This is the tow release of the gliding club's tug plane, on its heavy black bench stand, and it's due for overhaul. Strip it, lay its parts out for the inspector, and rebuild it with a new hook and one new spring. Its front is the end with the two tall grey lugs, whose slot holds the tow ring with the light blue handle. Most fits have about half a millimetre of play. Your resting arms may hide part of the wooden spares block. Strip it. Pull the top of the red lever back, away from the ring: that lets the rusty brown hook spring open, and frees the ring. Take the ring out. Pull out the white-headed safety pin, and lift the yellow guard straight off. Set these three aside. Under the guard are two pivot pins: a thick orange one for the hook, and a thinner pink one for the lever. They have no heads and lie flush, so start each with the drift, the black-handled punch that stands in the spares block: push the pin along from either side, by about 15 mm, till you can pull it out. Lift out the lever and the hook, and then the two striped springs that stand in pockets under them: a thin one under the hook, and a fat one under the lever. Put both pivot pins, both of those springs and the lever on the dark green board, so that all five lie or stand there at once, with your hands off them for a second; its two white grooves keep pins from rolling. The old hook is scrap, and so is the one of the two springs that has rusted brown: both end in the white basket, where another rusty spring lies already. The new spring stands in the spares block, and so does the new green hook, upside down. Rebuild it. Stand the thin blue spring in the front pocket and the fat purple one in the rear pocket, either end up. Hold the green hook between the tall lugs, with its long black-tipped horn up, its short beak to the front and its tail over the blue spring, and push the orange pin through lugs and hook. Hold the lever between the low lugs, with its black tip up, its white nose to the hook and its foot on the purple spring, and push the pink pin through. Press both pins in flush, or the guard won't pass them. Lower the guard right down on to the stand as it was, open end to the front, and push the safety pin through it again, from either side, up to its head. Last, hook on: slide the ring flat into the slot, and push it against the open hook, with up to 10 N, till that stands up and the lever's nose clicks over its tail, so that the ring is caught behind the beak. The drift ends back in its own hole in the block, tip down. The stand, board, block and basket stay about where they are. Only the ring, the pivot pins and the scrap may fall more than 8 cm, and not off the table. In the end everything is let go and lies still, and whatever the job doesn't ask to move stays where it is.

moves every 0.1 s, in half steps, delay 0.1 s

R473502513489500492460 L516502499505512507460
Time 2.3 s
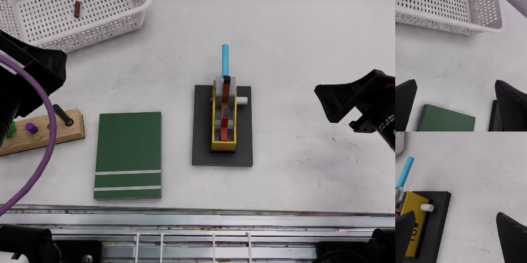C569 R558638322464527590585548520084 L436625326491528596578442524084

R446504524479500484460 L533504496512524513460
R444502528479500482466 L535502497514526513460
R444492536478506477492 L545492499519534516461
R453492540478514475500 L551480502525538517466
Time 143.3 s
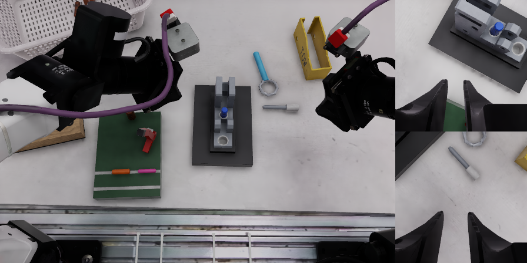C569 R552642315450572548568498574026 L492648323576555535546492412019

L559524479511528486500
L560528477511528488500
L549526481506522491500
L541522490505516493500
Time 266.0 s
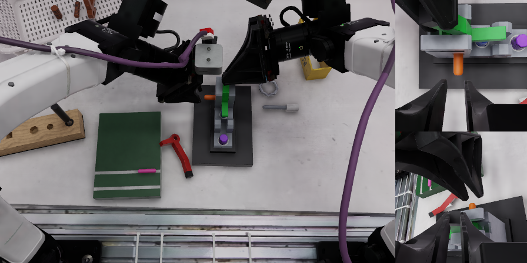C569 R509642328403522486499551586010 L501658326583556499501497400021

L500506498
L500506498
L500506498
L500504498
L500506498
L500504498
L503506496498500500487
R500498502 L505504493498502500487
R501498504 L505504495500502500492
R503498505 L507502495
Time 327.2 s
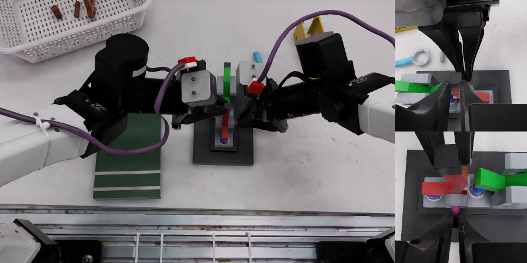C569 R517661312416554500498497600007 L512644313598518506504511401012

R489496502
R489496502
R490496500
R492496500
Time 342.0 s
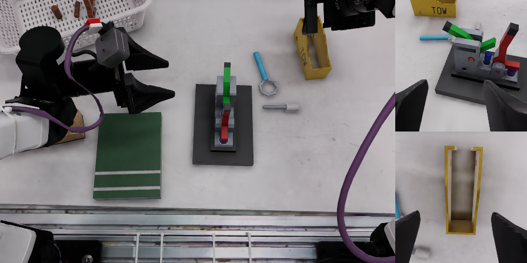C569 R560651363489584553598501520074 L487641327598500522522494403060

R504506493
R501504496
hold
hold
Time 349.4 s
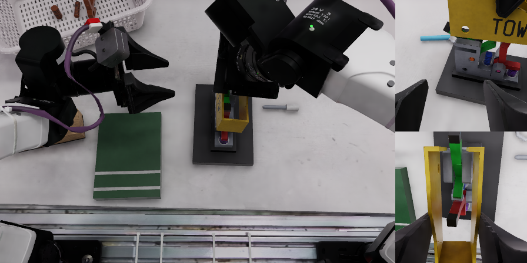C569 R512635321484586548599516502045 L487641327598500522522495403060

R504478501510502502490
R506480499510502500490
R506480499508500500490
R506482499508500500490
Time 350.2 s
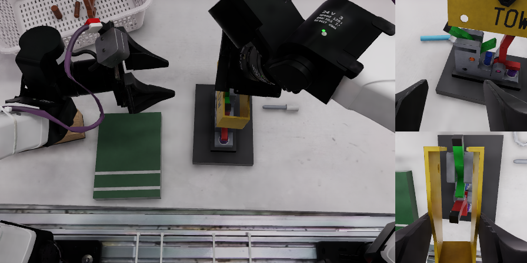C569 R513632321484584553598518503045 L487641327598500522522495403060

R500506502
R498506502
R498504502
R498504500
R500504500
R498504500
R498504500
R500510502
R502516502500502500490
R502522502
R502522502
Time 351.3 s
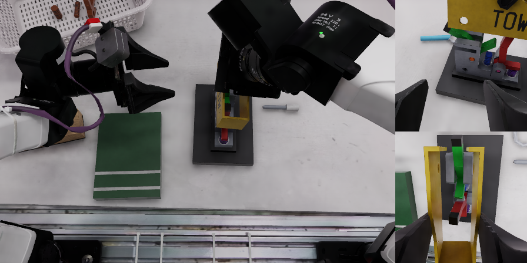C569 R513633321484584552599517503045 L487641327598500522522495403060

R499514504
R497510504
R499510504
R499510504
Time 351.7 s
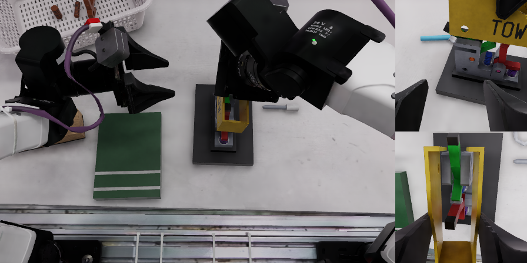C569 R513636321485584552599517503045 L487641327598500522522495403060

R500510502
R500506502
R500506502
R500506502
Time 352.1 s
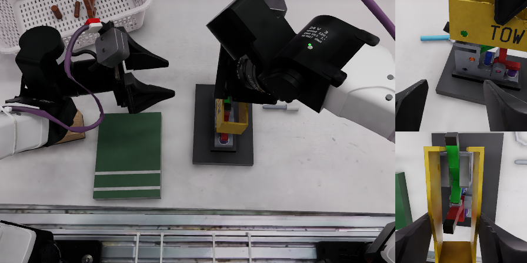C569 R513638321485584552599517503045 L487641327598500522522495403060

R500504502
R502504502
R502502502
R502502500
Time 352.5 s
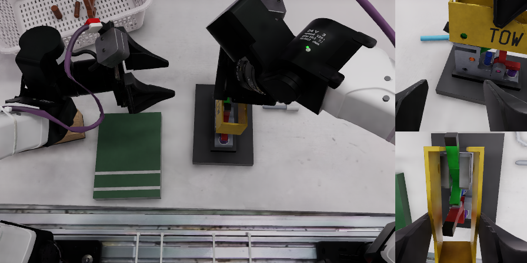C569 R513639321484584552599517503045 L487641327598500522522495403060

R500502500
hold
R500500500
hold
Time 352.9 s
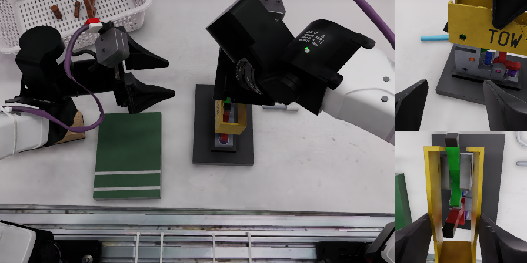C569 R512640321484584552599517503045 L487641327598500522522495403060

R498500500
R496500499
R496502499
R496502501
R496502501
R495502503
R493502503
R493502503
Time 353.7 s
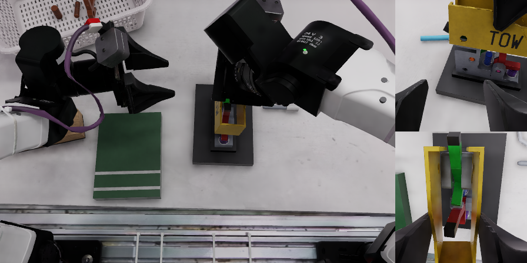C569 R512640321484584552599517503045 L487641327598500522522495403060

R493502503500502498490
R493500503
R491502502502502492490
R491500502500504488490
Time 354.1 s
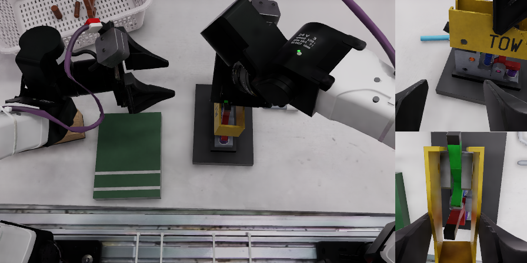C569 R511641320485584552599515503045 L487641327598500522522495403060

R491498502501504484490
R491498502500504482490
R494500501500504482490
R495502497500504482490
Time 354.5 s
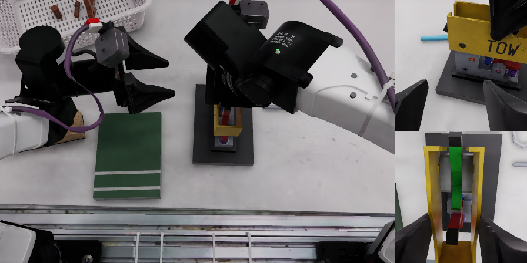C569 R510643321493585553600506503045 L487641327598500522522495403060

R497504495498502487490
R499502494497502493490
R501494496
R500490498
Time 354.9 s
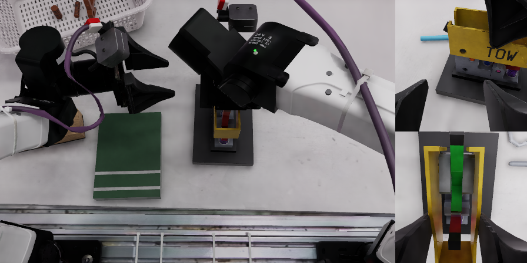C569 R510645321499585552600499503045 L487641327598500522522495403060

R500488498
R500488498
R500488498
R500490498
R500494498
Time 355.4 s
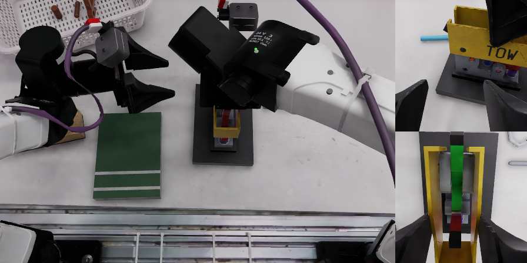C569 R510644321499585552600499503045 L487641327598500522522495403060

hold
hold
hold
hold
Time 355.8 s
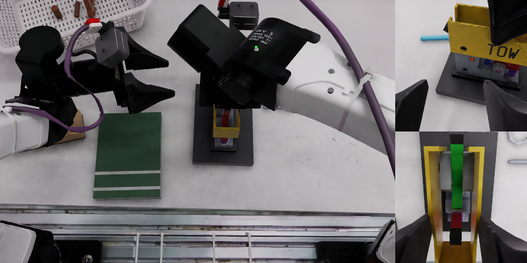C569 R510643320499585552600499502045 L487641327598500522522495403060

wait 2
R500506500
R500510498
R500520498
R500528500
R500536500
R500540500
R500540502
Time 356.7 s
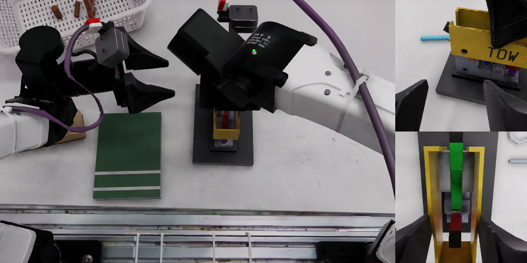C569 R510645320500586552600499502045 L487641327598500522522495403060

R500540502
R498542502
R498544502
R498544502
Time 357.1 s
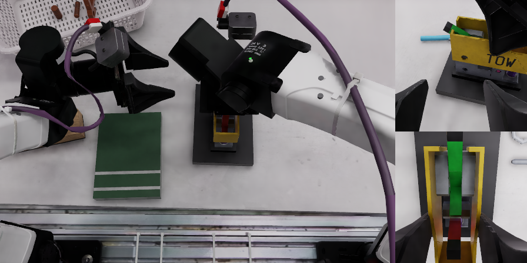C569 R510650320500586552600499502045 L487641327598500522522495403060

R498544500
R498540500
R498536498
R500530498
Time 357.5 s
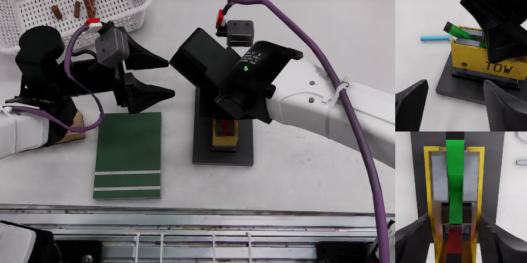C569 R510654320500586552600499502045 L487641327598500522522495403060

R500530500
R500532500
R500528500
R502530500
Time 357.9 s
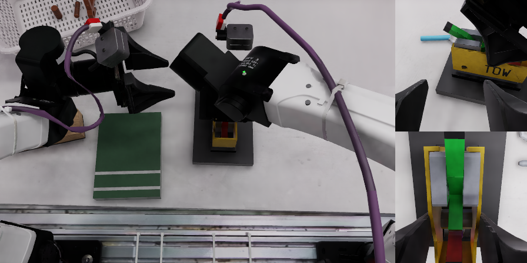C569 R510656320500585552600499502045 L487641327598500522522495403060

R504528503
R504526503
R504522503
R504518503
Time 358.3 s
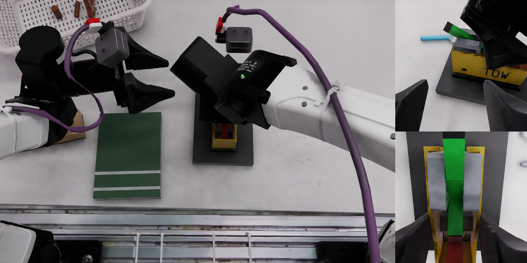C569 R510658320500585552600499502045 L487641327598500522522495403060

R504516503
R504516503
R502514502
R500508500
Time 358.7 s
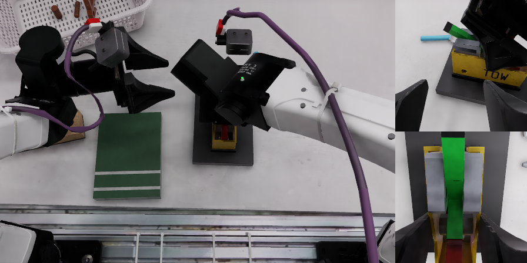C569 R510659320500585552600499502045 L487641327598500522522495403060

R500506500
R500506500
R500506500
R500506500
R500506500
R500506500
R500506500
R500506500
R500506500
R500506500
R500504500500500500528
R500506500500500500528
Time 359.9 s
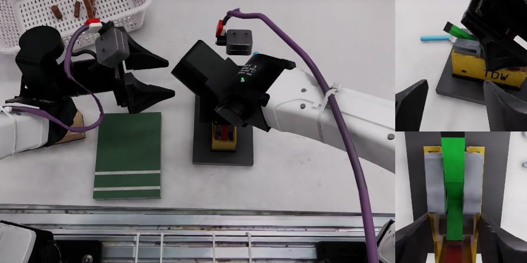C569 R510659320499585552600499502047 L487641327598500522522495403060

R500504498500500500524
hold
R503498496
R505498497
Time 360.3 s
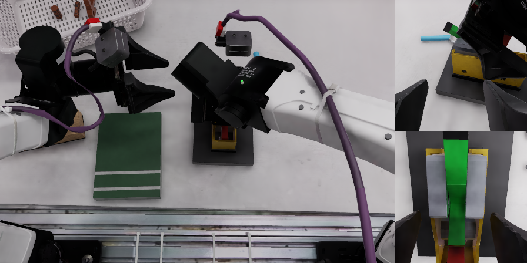C569 R509660320499585553600500502072 L487641327598500522522495403060

R505498497
R504458501
R505418507
R504384513
R504368519502498502500
R523394519500488500464
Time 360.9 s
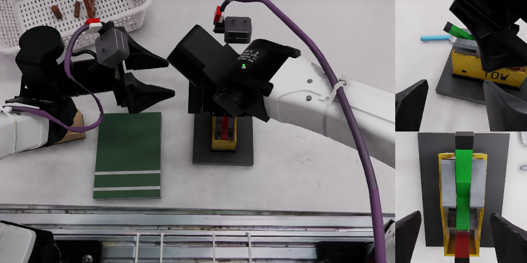C569 R508650322498584554600501502072 L487641327598500522522495403060

R537420518498478498464
R546452523502462500475
R545462531507450507500
R538472534512442513500
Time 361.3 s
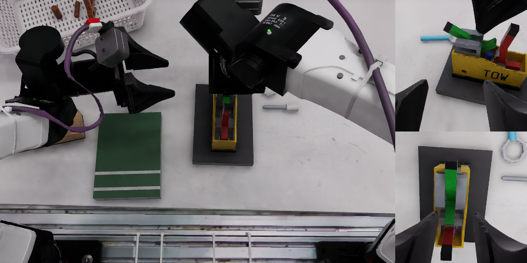C569 R513642327495585553600499510037 L487641327598500522522495403060

R529480538515436515500
R517484540519432518500
R512486541520428520500
R513484537522428521500
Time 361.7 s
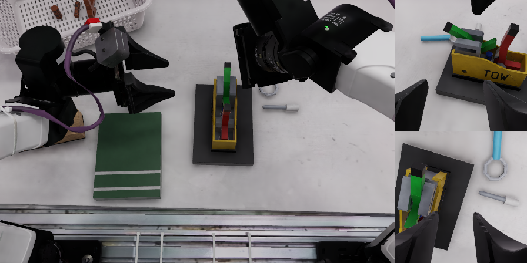C569 R523643331481584551595502533037 L487641327598500522522495403060

R511480535524426523500
R511482529524426523500
R510484520526426524500
R512488513526424524500
